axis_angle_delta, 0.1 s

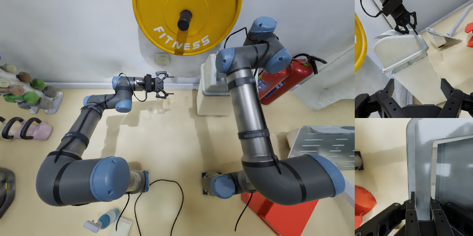R 510 -353 420, -9 -4 -100, 100 0 -9, 22. L 532 -32 381, 12 -97 -20, -86 0 -52, 88. Camera 72 -47 1022, 37 -1 -93, 1 -100 1

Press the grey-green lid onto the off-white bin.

right position: 0.3 0.2 -0.4; rotation: 0.29 -0.15 0.95 0.4; gripper: 0.0
left gripper: 8.8
